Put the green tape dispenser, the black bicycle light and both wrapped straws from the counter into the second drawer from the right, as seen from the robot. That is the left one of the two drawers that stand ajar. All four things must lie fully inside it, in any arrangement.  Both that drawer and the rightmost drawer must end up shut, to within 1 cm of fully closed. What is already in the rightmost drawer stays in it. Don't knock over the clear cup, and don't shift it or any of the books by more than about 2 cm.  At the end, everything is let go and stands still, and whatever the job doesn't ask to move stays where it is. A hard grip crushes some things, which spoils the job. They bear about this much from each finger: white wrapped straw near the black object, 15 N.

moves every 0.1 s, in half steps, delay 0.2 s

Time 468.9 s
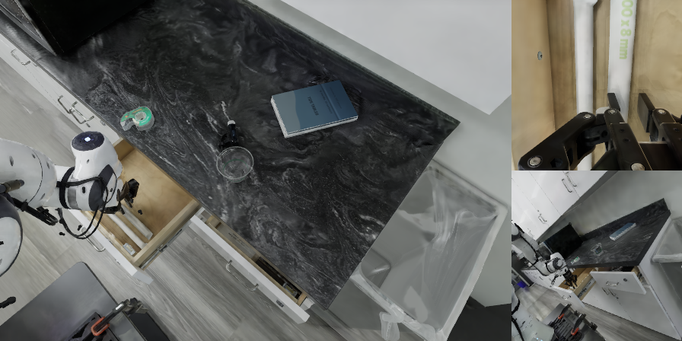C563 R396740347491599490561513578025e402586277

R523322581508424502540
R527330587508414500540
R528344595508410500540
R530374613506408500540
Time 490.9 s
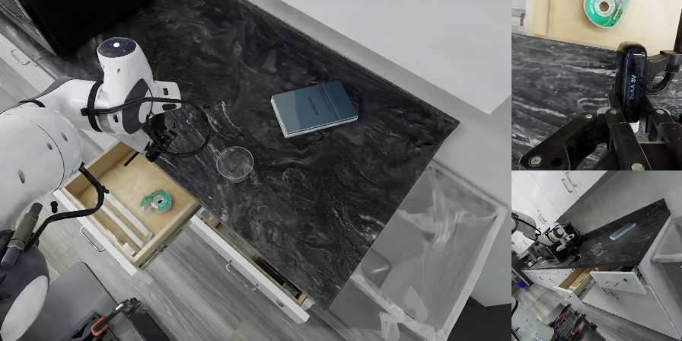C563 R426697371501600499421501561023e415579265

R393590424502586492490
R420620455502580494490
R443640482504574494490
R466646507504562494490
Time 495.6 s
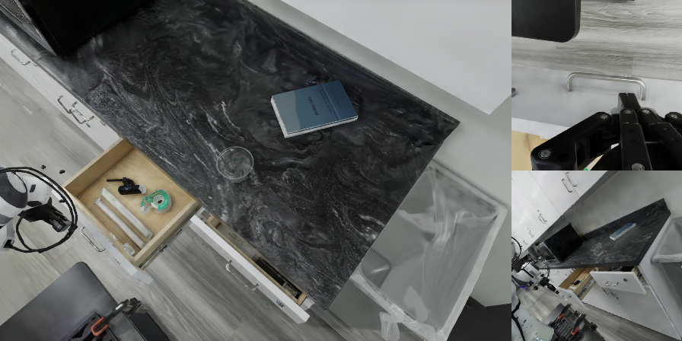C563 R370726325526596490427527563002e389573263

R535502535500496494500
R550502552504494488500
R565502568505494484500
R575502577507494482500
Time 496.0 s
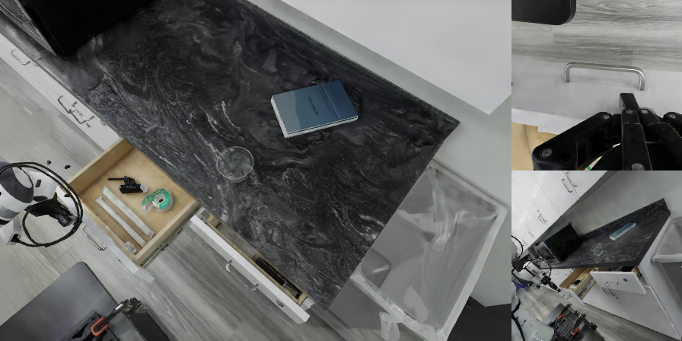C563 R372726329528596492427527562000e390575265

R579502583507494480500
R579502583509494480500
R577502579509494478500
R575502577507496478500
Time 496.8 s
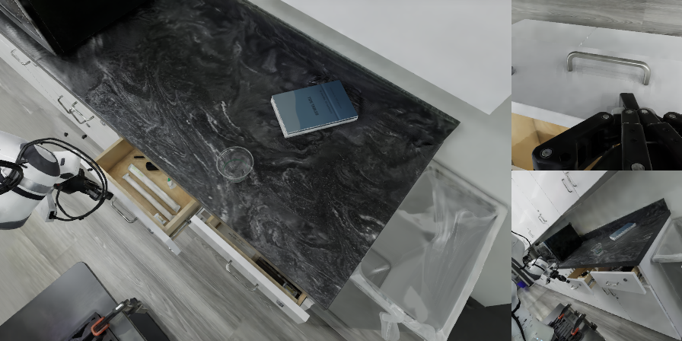C563 R392726351543590504427532561000e390581272

R573502579509494478500
R569502576507496480500
R567502572507496480500
R554502558505498484500
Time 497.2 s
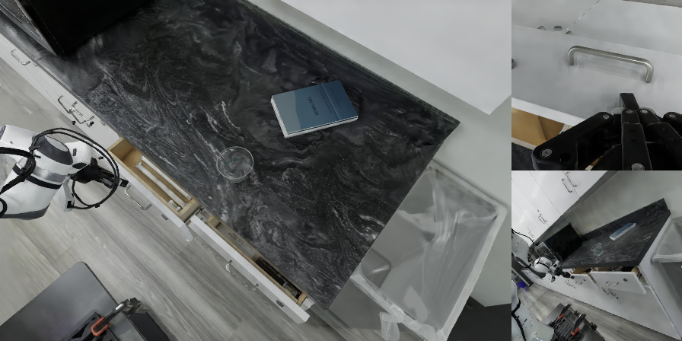C563 R401727362550586511428535560000e390584276

R546500548504498488500
R546496546502498490500
R550492550502500490500
R554490554502498492500
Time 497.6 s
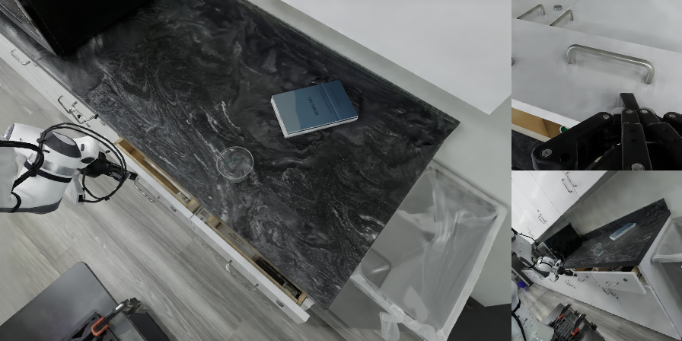C563 R405728366553584513429536560000e390588279

R556490558502498492500
R556490554502498492500
R550490548500496492500
R541490539498496494500
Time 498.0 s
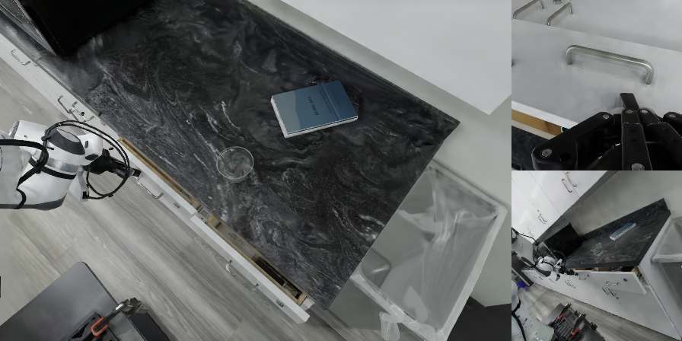C563 R408728370555583513430536561000e391589281

R531494527496496496500
R523496519496496498500
R521498515494496498500
R516498511494496498500
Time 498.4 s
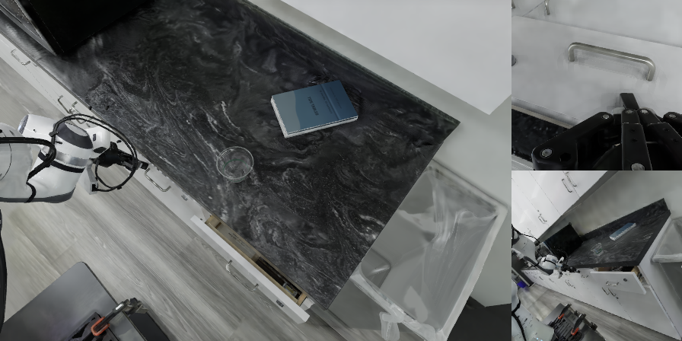C563 R413727375556581515430537562000e391591283

R514498509494496498500
R512498506494498498500
R512498504494498498500
R512498504494498498500
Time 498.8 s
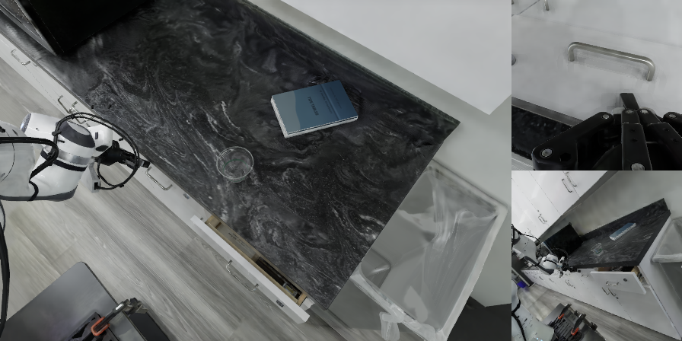C563 R413727376556581515430537561000e392592283

R512498504494498498500
R510498502
R510498502
R510498504
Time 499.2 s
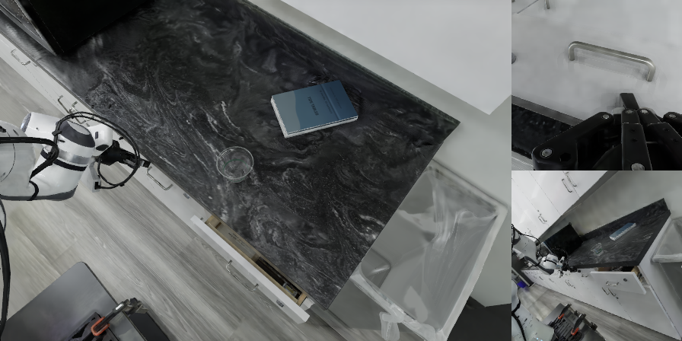C563 R413727376557581515430538560000e392592283

R507498478498502502500
R502498452496502504500
R497496408492504506500
R487494368490506508500
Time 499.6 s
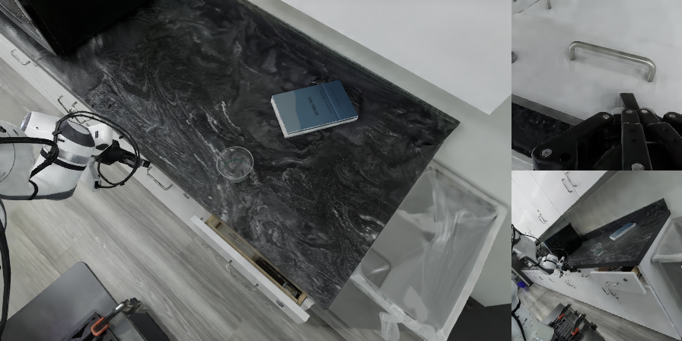C563 R414728376557581514430539560000e392591283

R486488340490506510500
R490482326492506512500
R526480323494506510500
R562480324494506506500
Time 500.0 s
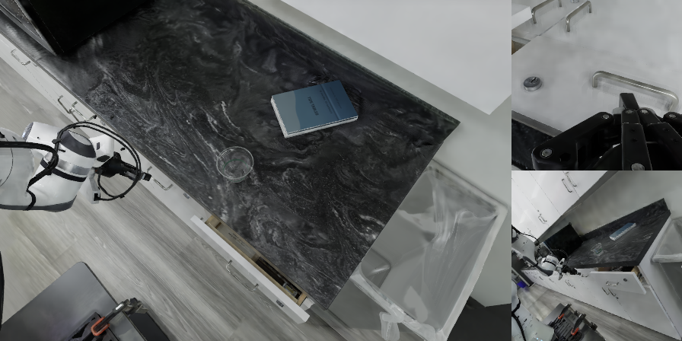C563 R415729361556583508430542558000e393587279

R598482328496504502500
R616484334498504500500
R616486342498504500500
R610488348500504500500
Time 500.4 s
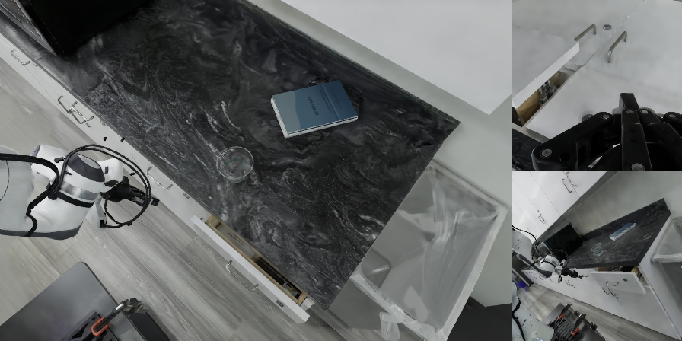C563 R430728339557582503432546557000e397579271

R589488369500502500500
R572490385
R551490420504500502500
R536492449508500502500
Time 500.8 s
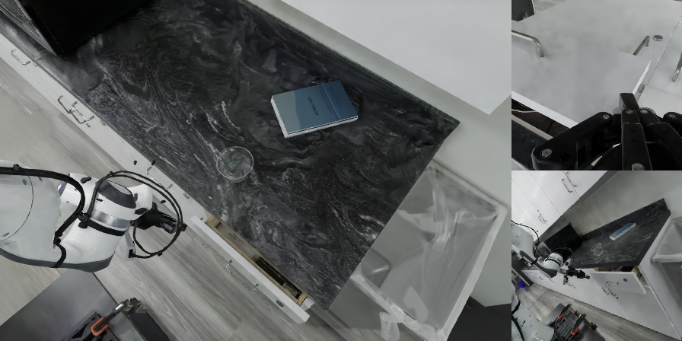C563 R451728321560580500433550555000e403576265

R519494475510500502500
R508498492510498502500
R500498502510498502500
R496500508510498504500
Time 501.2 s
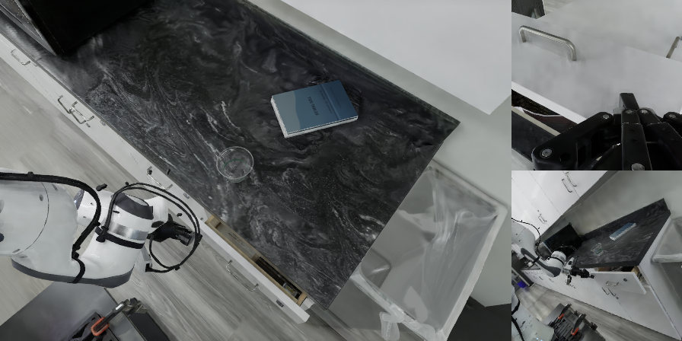C563 R460727317562578502434551555000e406575263

R496504510508500504500
R499506514508500504500
R505506520510500502500
R511506528510498502500
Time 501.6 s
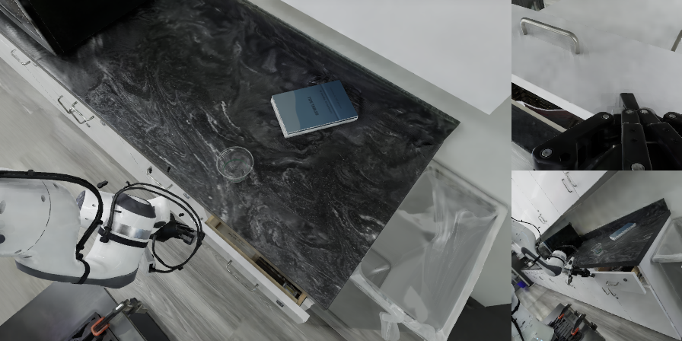C563 R461726318563578503434551555000e406575263

R517504535510498502500
R524502543510498502500
R530500551510498502500
R536496561510498500500
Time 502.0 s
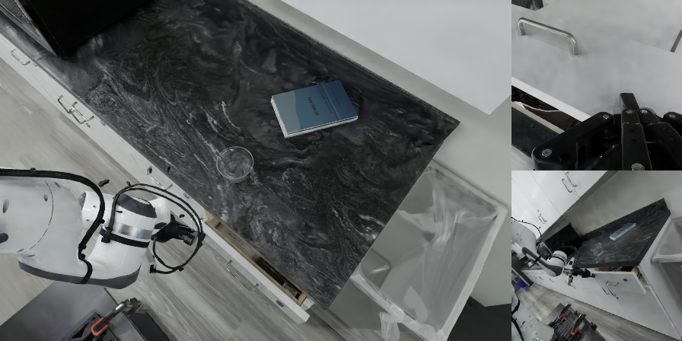C563 R461727318563578504433551555000e407576264

R542494564510498500500
R545492568510498498500
R540492565510498500500
R534492557508496500500
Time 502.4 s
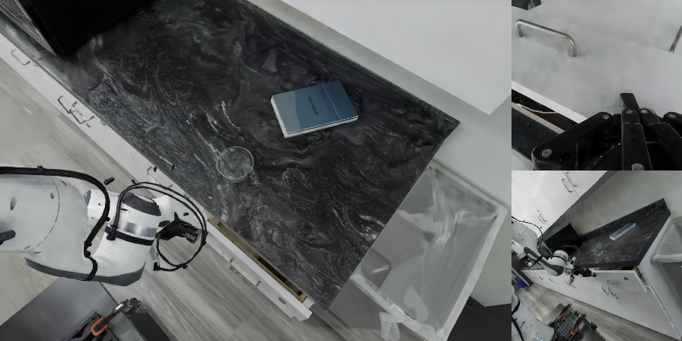C563 R464728321563578505434550556000e408577266

R526494547506496502500
R515496533504496502500
R505502520
R498508512502498506500
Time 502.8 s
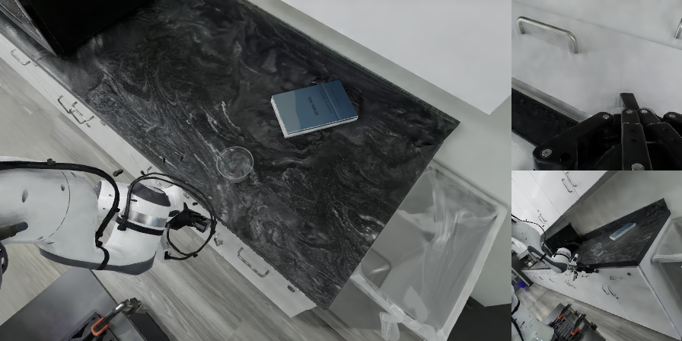C563 R470726329565576508435550557000e409579268

R498506512502498506500
R498504512502498506500
R498504512502498506500
R498502512
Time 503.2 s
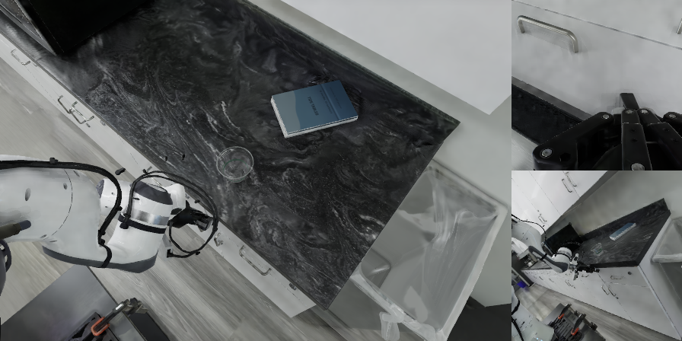C563 R470727329565576507435550557000e409580269

R498502512
R498502512
R498502512
R498502512
R484496497
R469492479
R450486458502500504540
R434480438502500504540
R427476429504500504540
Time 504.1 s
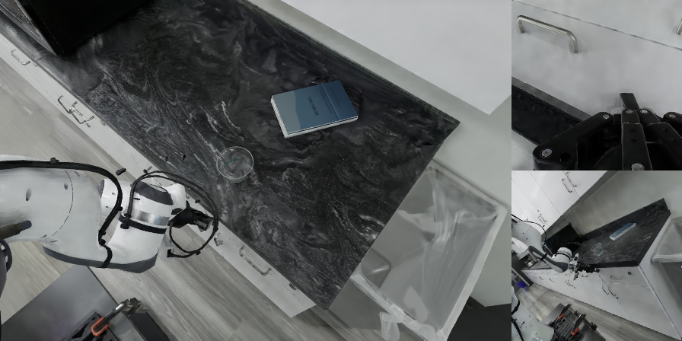C563 R470727328564576507434550556002e409579268

R429472427504502504540
R444474440504502504540
R458478455504504504540
R469484467504504502540
